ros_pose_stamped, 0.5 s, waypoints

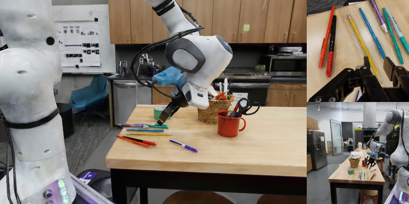R 383 -95 69, 1 63 -78, 98 13 13, 26. Camera -199 -513 337, 76 60 -27, 62 -79 -1
pose: {position: {x: 0.3827, y: -0.0955, z: 0.0689}, orientation: {x: -0.604, y: -0.724, z: -0.260, w: 0.208}}
gripper: {position: 0.0264}

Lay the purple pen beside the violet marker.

pose: {position: {x: 0.3783, y: 0.0725, z: 0.0789}, orientation: {x: -0.524, y: -0.851, z: -0.014, w: 0.012}}
gripper: {position: 0.0256}
